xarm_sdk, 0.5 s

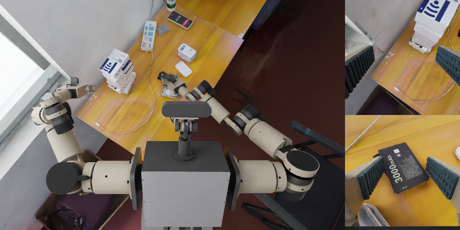R 593 72 22, 69 42 -59, 52 -85 0, 55. L 410 447 291, 57 1 -82, 2 -100 1, 76. Camera -20 50 1215, 30 -1 -95, 0 -100 1
right.set_servo_cartesian([593.4, 71.7, 22.0, -179.7, -53.6, 31.2])
right.set_gripper_position(622)
left.set_servo_cartesian([410.1, 446.6, 291.1, 179.5, -34.7, 1.6])
left.set_gripper_position(850)

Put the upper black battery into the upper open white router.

right.set_servo_cartesian([592.3, 72.5, 21.1, -179.8, -53.6, 30.6])
right.set_gripper_position(691)
